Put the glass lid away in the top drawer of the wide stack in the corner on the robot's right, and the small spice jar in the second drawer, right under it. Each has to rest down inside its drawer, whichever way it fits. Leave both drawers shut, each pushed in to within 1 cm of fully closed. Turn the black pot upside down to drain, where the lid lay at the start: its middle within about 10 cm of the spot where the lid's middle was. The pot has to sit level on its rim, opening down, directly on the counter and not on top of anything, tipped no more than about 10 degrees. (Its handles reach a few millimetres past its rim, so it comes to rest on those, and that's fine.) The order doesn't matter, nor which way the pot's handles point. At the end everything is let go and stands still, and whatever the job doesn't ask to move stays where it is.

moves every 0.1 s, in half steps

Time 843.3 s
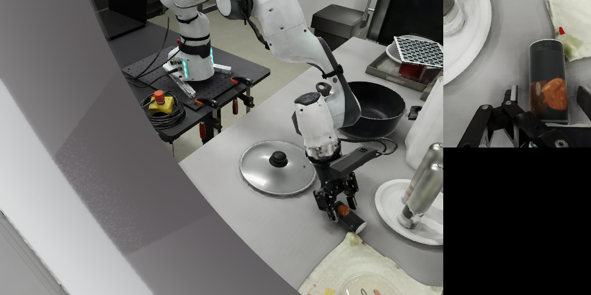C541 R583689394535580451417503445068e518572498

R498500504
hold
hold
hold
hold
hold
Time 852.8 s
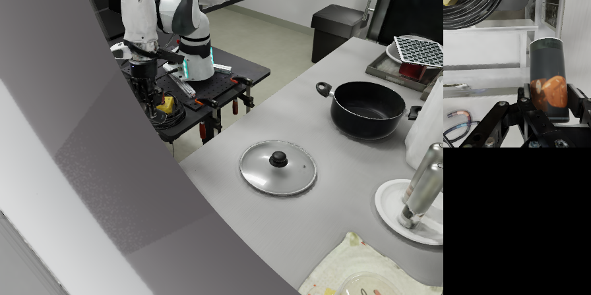C541 R442648457497599484574491433041e468508549

R473498521502488508490
R475498519502488506490
R477498519502488506490
R477498519502488506490
R479498519502490506490
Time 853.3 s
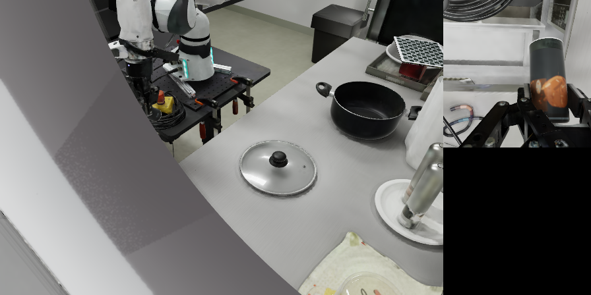C541 R438648459497599485577493437041e467508550

R484498516502494506490
R488498514502496504490
R492498512
R494498510
R494498510
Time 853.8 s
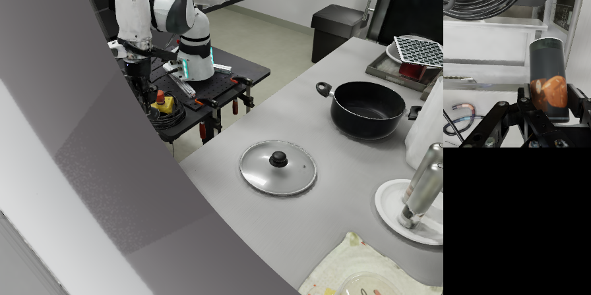C541 R437648460496599486578494438041e467508550

R494498510
R496498508
R498498506
hold
hold
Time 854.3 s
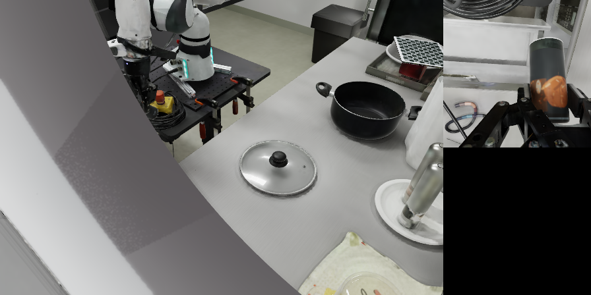C541 R436648461495599486579495439041e467507551

hold
hold
hold
hold
hold
hold
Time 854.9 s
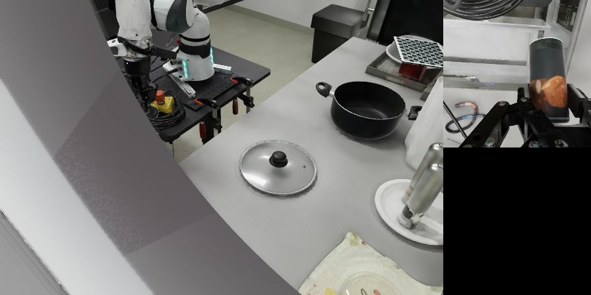C541 R436648461495599486579495439041e467507552

hold
hold
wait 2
R484528494502498512490
R470554489503494522490
R466566485503496524490
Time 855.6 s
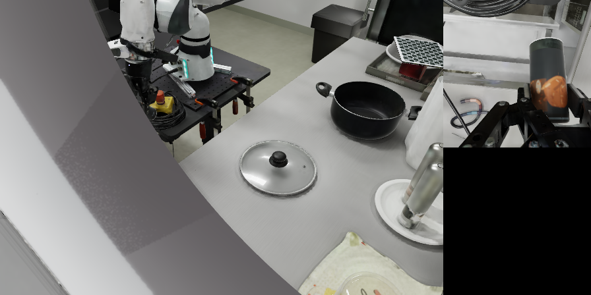C541 R434650462487598488580503440041e466508549

R461582477503496524490
R459592467503496524490
R461586461503496522490
R459592457503496520490
R461596455503496522490
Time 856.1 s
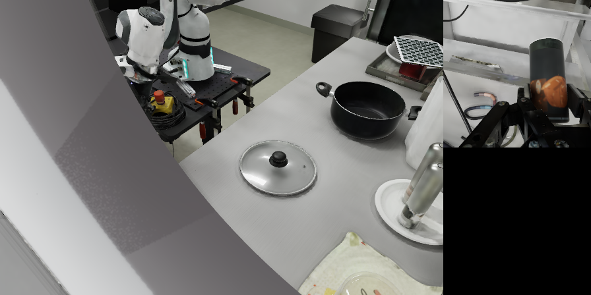C541 R426663461470595491580520443041e460513534

R469590457503496520490
R471596459505496520490
R469602461505498520490
R473596465505498518490
R475602467504500516490
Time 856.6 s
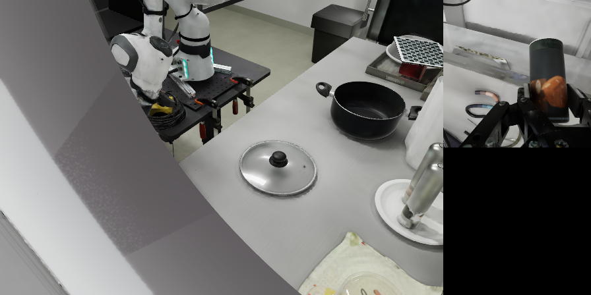C541 R419677457457590492576532444041e458522517

R479608467502500514490
R483602470502500512490
R485608470500500510490
R489612472500500508490
R491606474
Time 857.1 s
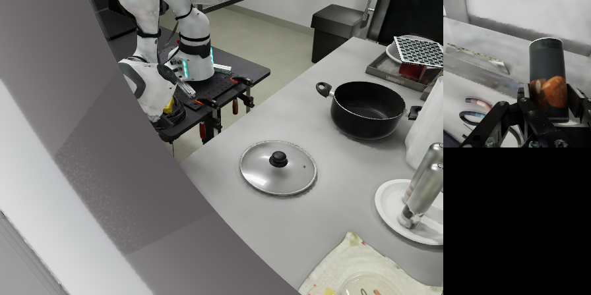C541 R414692454449586493573539443041e458535503

R495610476498500502490
R497614476496500500490
R499608480496500500490
R503614482496502498490
R505618482494502496490
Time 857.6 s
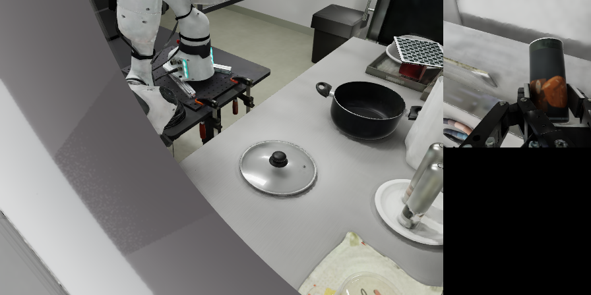C541 R412707450446584491571539441041e457548493

R509612482494502494490
R514618484494502492490e471600463
R518622483492502490490e465604467
R520616485492504488490
R518622489492506486490
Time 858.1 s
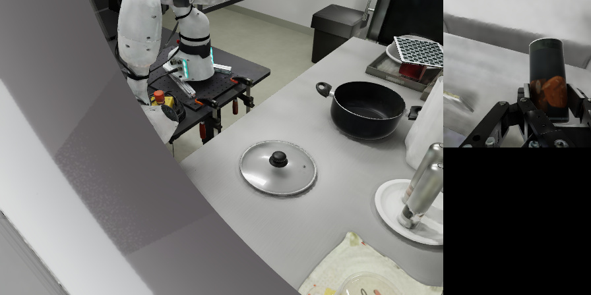C541 R411722447446583486570535438041e455563487

R516624492492508484490
R518618493492508484490
R520622493491510482490
R522626495491512480490
R522606497493510482490
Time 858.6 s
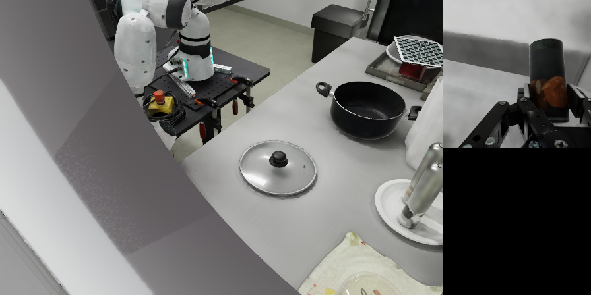C541 R410737445449585483569528433041e450576485

R524608499491512480490
R526610501491514478490
R528612503489518474490
R530616507491522472490
R534610511491524470490
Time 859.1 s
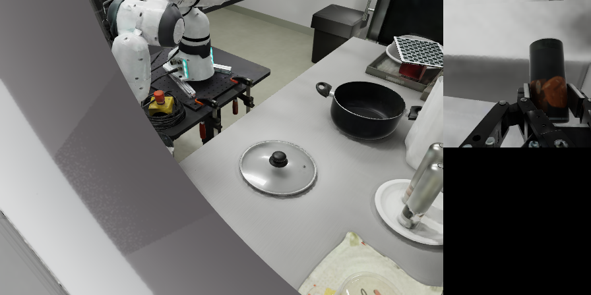C541 R410753444453587482563518425041e444591487

R536606513491526468490e427594540
R536580511495518472490e435572536
R534572509495518472490
R530564507495516476490
R534560505495514476490
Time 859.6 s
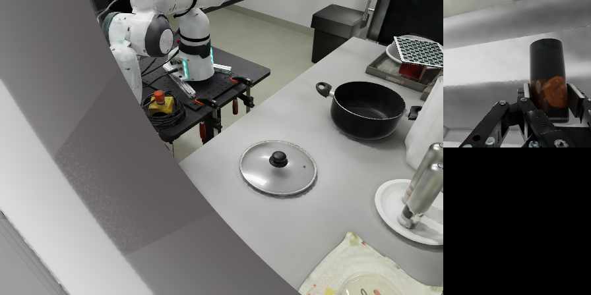C541 R410763445459590483555509417041e436601491

R538552505497510478490
R540550507497510478490
R538546507497510480490e467544529
R538544507497510480490e467544531
R536544507499510480490
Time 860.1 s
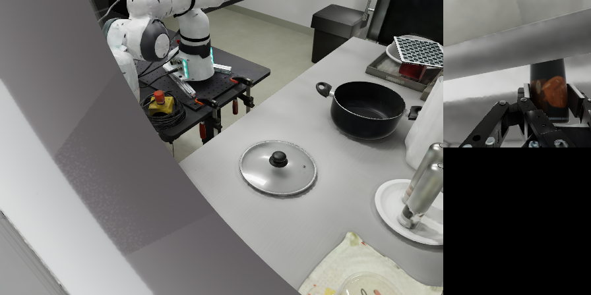C541 R412768446463591483550505414041e433606493

R532542509499510482490
R532542507499508482490
R534536505500506484490
R534530505500504484490
R534526505502504484490
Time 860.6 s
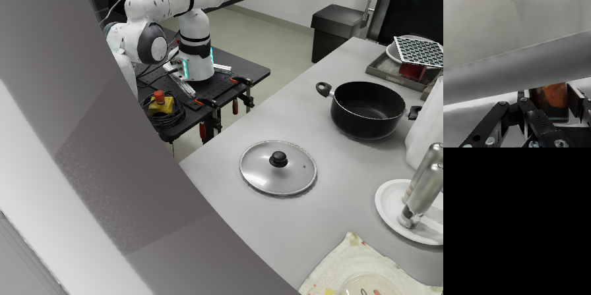C541 R412771446464592483548503412041e431609495

R534522505502502486490
R534520505502502486490
R534520505502502486490
R528518505502502486490
R518514505502500490490
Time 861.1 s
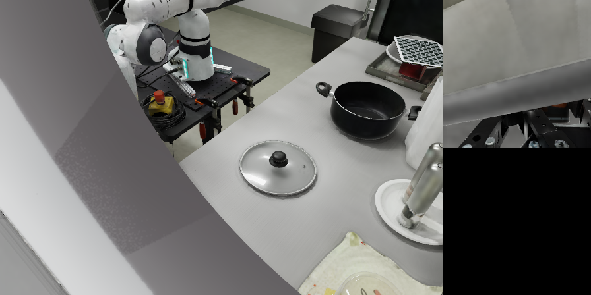C541 R415773446468593484547500412041e430610496

R508508504
hold
hold
R502498496
hold
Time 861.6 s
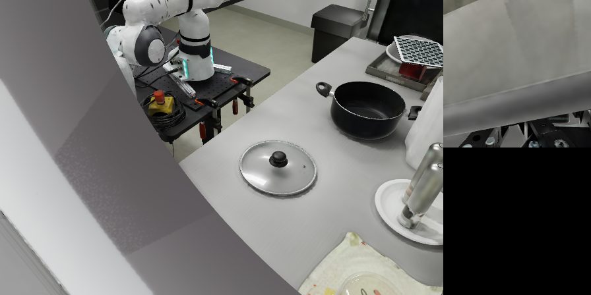C541 R416774446470594484547500412041e429612497

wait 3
R500504502
R500508502
R500508502
R498508500
R498506500
R498504498
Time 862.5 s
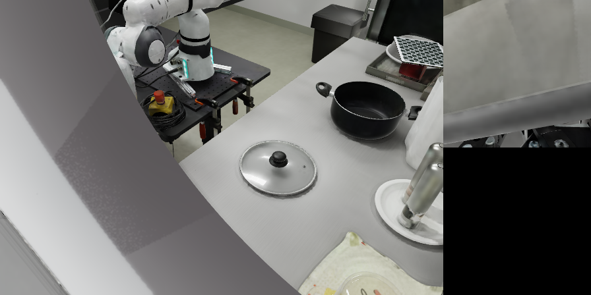C541 R416774447470594484547500412041e429613498

hold
hold
hold
hold
hold
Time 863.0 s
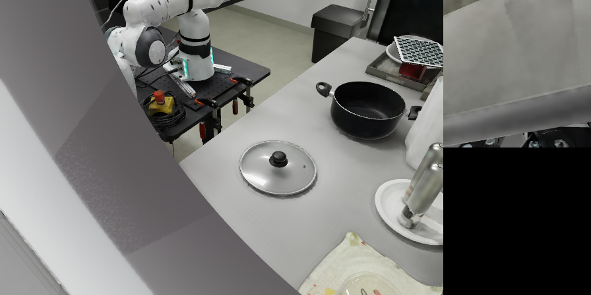C541 R416775446470594484547500412041e430613498

hold
hold
hold
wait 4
R498486500500502500517
R498472498500500500517
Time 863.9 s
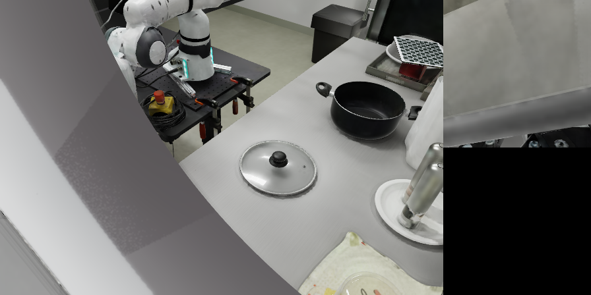C541 R416775446470594484547500412044e430612497

R496450498500498502517
R498428498500496504511
R500406502502488506500
R500392504502482510500e484382484
R500378506502474514500e488368484
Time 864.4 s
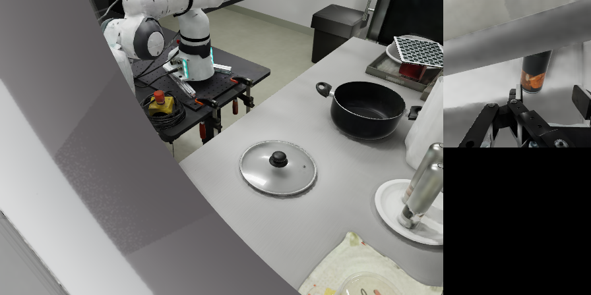C541 R415765443469593482553501415058e429604495

R498370508504468516500
R508370516506464514500
R517372522508460512500
R533392541512462502500
R550410559514466490500
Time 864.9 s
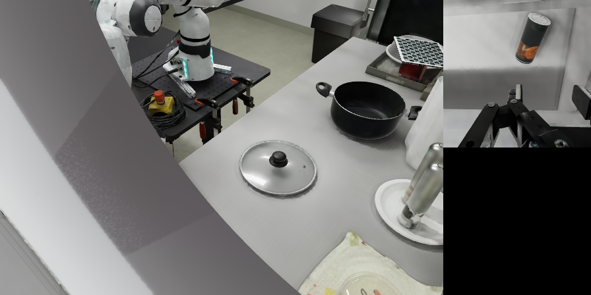C541 R417747443470593478569506428058e429586493

R564438574515474478500
R568458582517480469500
R568474582517486464500
R568484580515490460500e465488525
R566490578515494460500e465500523
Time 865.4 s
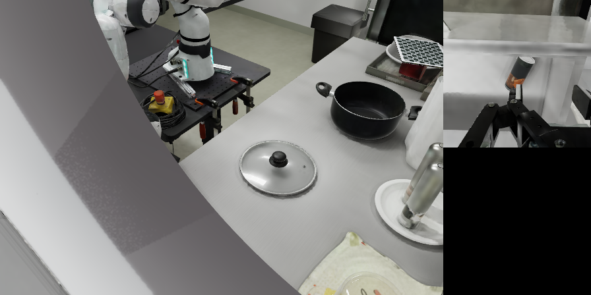C541 R430743454491598485577497436058e428580494

R568496576515498458500
R570502576515500458500
R574506574515500458500
R554528552511500470500
R533548529505500482500
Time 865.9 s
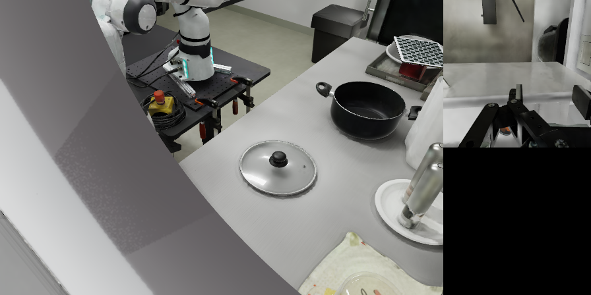C541 R440743466514599493575485435058e426584495

R518566509502498492500
R516574502
R512578502
R510578502
R500558488498500502500
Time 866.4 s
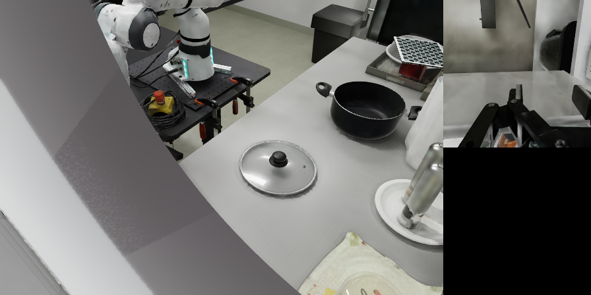C541 R441756467515599494574485435058e427596495

R489536474498502510500
R485516468496502514500
R481506469496502516500e504490496
R481502473496504516500
R483498476498504516500
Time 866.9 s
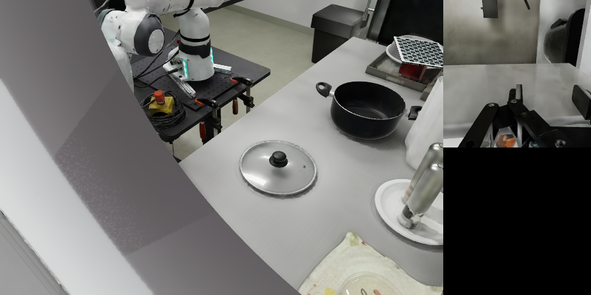C541 R440761463509599493575488434058e430600494

R477496475497504518500
R473492471497504518500e490476502
R467490461495506524500
R459486451495508528500
R452484445493510532500
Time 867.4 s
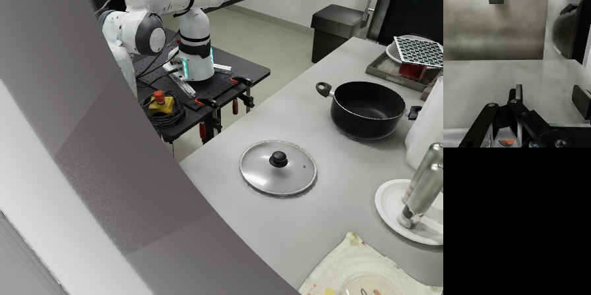C541 R438763459500600491575494434058e430600493

R448480441491512534500
R442478442491512534500
R440478446489512534500
R435478450489508536500
R429480454489506536500
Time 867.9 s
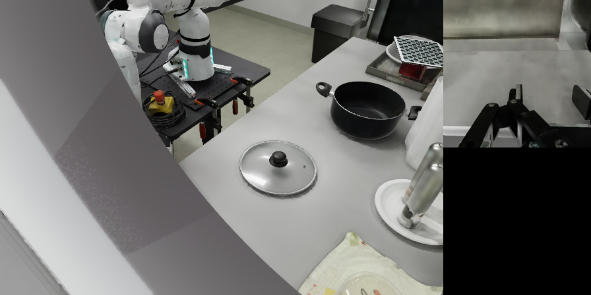C541 R429763450480597488571507430058e433598492

R423480458489504536500
R417480462489502536500
R409480467489502536500
R403482471487500536500
R399482469487500536500
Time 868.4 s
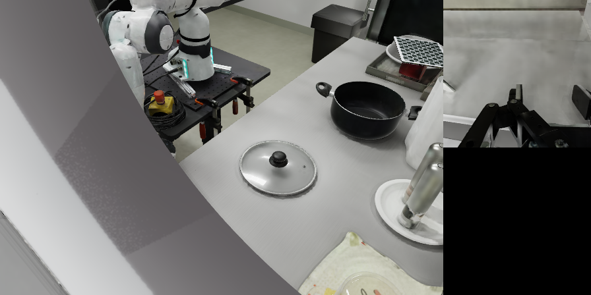C541 R418762447462591485569518430058e436598490

R397484469489498538500
R407486467489498532500
R421490466491498526500e500516502
R437492468491500520500
R447494473492500516500
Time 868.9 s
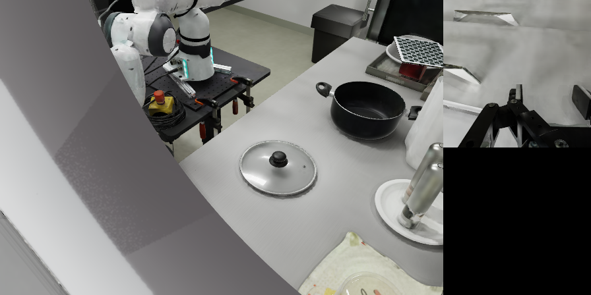C541 R406760443449584482566526430058e438600490

R453496475492500514500
R457498475494498512500
R459498473496498510500
R459498471496498508500
R459498469496500508500
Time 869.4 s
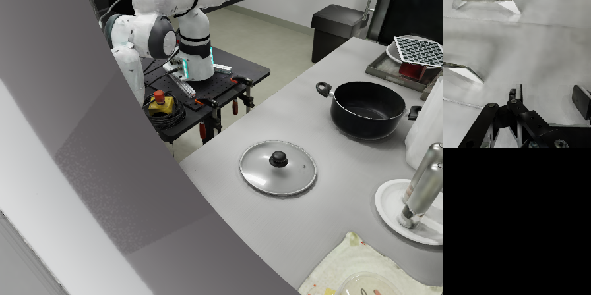C541 R402760440446582481566527430058e438601490

R457498469498500506500
R459496469496500506500
R459492469496500506500
R459490469494502506500
R459488471494502506500
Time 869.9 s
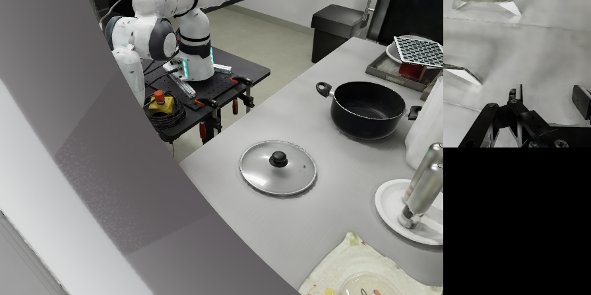C541 R402762440446582482566528430058e438603490

R472482487498500506500
R482474505502500504500
R493470518504500504500
R499466530506500504500
R505462540508498504500
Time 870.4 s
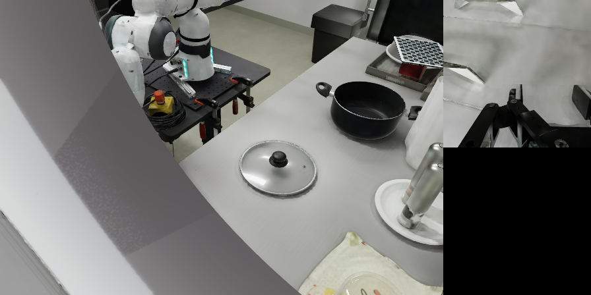C541 R402761441446582482566529431058e438602490

R507466536508498504500
R511468536508498504500
R511470534508498504500
R511472534508498504500
R509472534508498504500
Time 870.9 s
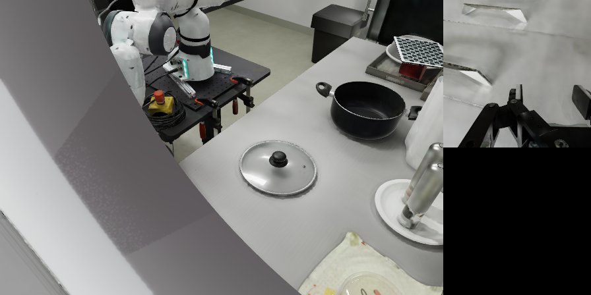C541 R404759445447583484567530433058e438598489

R509472534506500504500
R509472534506500504500
R507472532506500504500
R505474526504500504500
R503476520
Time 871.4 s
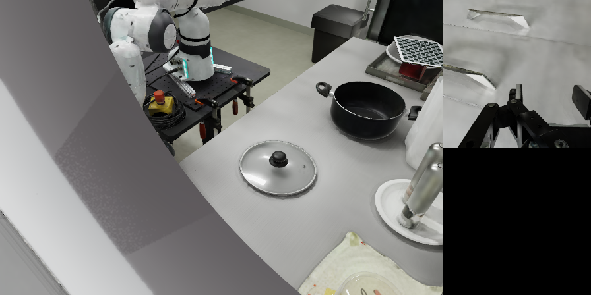C541 R406758447447584486568531434058e439596489

R501478518
R498480516
R498480516
R498480514
R500482512
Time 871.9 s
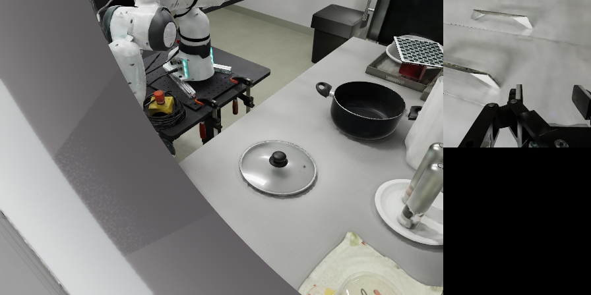C541 R405756449446583487567533434058e439594489

R502486508
R502492504
hold
hold
R502504498
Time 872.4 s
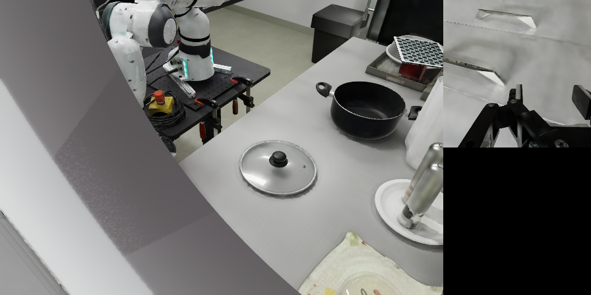C541 R405754450446583487567534434058e439592488

R502506496
R502506496
R500506498
R500506498
R498506498
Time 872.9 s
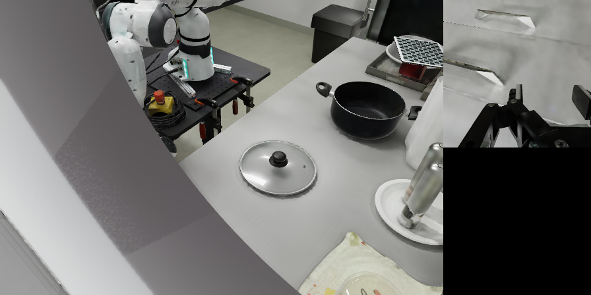C541 R406754450446583487567534434058e439592488

R498506498
R498506498
R498506498
R498506498
R498504498
R498504498
R498504498
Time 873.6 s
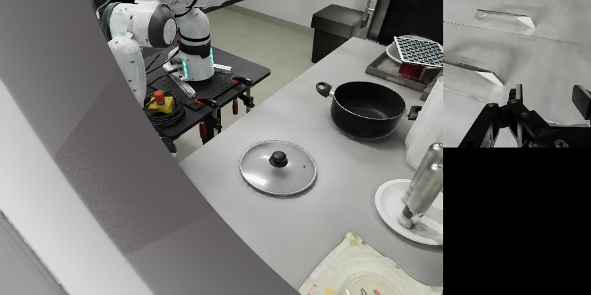C541 R406755450446583487567534434058e439592488

hold
hold
hold
hold
hold
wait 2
